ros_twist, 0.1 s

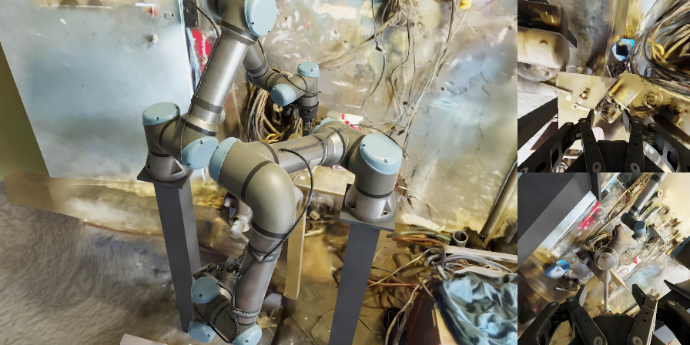R -147 39 34, 100 -4 0, -3 -66 75, 88. L 409 -56 107, 6 -2 -100, 99 12 5, 60. Camera -1098 -297 1243, 73 21 -66, 28 -96 0

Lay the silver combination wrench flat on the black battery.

right_twist: {linear: {x: 0.000, y: 0.000, z: 0.000}, angular: {x: 0.00, y: 0.00, z: 0.00}}
right_gripper: {position: 0.088}
left_twist: {linear: {x: -0.052, y: -0.043, z: -0.001}, angular: {x: -0.04, y: 0.05, z: 1.29}}
left_gripper: {position: 0.044}
